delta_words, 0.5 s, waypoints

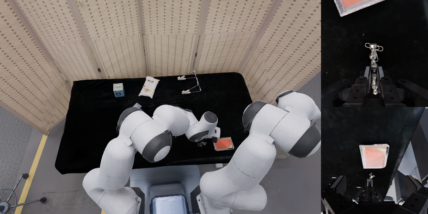R 528 998 422, -67 74 -6, 9 0 -100, 85. L 232 1112 421, 0 100 -1, -24 -1 -97, 10. Camera 1148, -2 85 53, 100 2 0

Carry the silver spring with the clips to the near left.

R right 0 tipaway 0 L left 2 down 14 near 2 cw 2 close 10
